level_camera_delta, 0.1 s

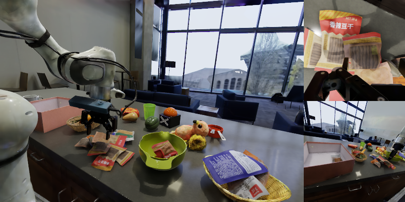R -209 292 555, -11 99 2, -97 -11 20, 82. Camera 382, 1 23 97, 100 -4 0

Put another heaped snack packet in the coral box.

R511497505499498498499
